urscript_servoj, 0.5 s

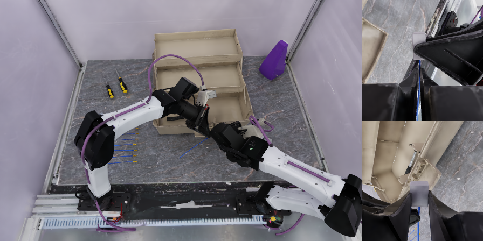R joints 52 59 44 -38 40 102, 235 -134 168, 79 -3 -61, -56 -46 -69, 24. L joints -45 108 86 -31 41 -21, 227 -93 171, -14 -79 -59, -55 -43 71, 1. Camera -166 -18 943, 50 3 -86, 2 -100 -2
servoj([0.9056, 1.0334, 0.7645, -0.6593, 0.7032, 1.7769]) # right
rq_move(186) # right
servoj([-0.7851, 1.8769, 1.5007, -0.5396, 0.7136, -0.3686]) # left
rq_move(251) # left

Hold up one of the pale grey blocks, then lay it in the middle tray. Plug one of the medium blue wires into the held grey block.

servoj([0.9071, 1.0295, 0.7592, -0.6419, 0.7013, 1.7763]) # right
rq_move(255) # right
servoj([-0.7865, 1.8705, 1.4936, -0.5120, 0.7043, -0.3759]) # left
rq_move(255) # left
